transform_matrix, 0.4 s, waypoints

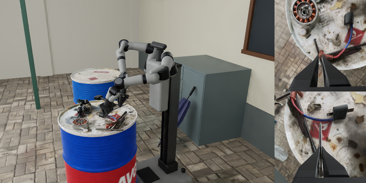R 376 -17 68, 37 35 -86, 37 -91 -21, 6. L 579 181 116, 16 -33 -93, -89 -46 1, 9. Base. Camera 1104 1580 824, -45 -82 -34, -88 48 0
right matrix: 0.850 0.372 0.374 0.376 0.243 -0.905 0.349 -0.017 0.468 -0.205 -0.860 0.068; gripper: 0.006
left matrix: 0.430 -0.888 0.162 0.579 -0.823 -0.460 -0.333 0.181 0.370 0.010 -0.929 0.116; gripper: 0.009
base: 0.000 0.000 0.000

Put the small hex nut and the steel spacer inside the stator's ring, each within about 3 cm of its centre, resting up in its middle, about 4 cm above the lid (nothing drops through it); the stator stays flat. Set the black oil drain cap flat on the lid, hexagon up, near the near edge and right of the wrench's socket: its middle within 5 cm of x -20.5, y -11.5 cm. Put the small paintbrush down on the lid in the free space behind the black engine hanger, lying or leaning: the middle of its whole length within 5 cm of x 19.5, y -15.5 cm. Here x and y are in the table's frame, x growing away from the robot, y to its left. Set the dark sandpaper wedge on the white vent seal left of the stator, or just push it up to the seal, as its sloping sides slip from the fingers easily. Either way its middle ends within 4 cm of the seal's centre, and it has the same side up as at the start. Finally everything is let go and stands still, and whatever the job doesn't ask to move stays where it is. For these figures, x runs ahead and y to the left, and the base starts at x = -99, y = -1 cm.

right matrix: 0.850 0.372 0.373 0.376 0.242 -0.905 0.349 -0.016 0.467 -0.207 -0.860 0.067; gripper: 0.000
left matrix: 0.431 -0.888 0.162 0.579 -0.823 -0.461 -0.332 0.182 0.369 0.010 -0.929 0.116
base: -0.003 -0.019 0.036
